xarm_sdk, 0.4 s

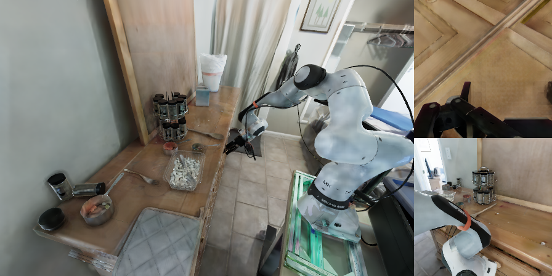R 525 -278 105, 54 51 -67, 6 77 64, 88. Camera 238 599 817, 37 -75 -55, -88 -47 6
arm.set_servo_cartesian([524.7, -278.3, 105.2, 136.4, 22.5, 155.6])
arm.set_gripper_position(850)

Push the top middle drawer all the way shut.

arm.set_servo_cartesian([554.5, -283.3, 105.8, 134.6, 23.6, 153.9])
